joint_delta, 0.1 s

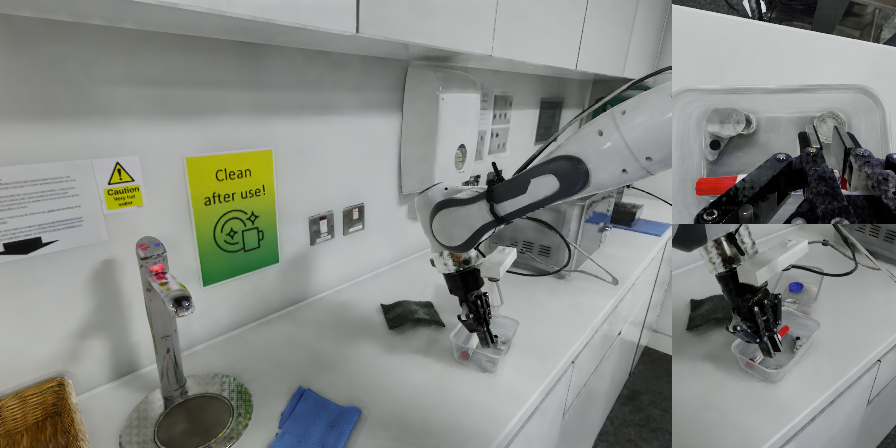R joints -17 16 19 -110 -9 98 -9, 485 -13 53, -43 -11 -89, -26 96 1, 17. Camera 143 647 523, 76 -58 -30, -61 -79 -1

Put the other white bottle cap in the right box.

R498490495436493572503499
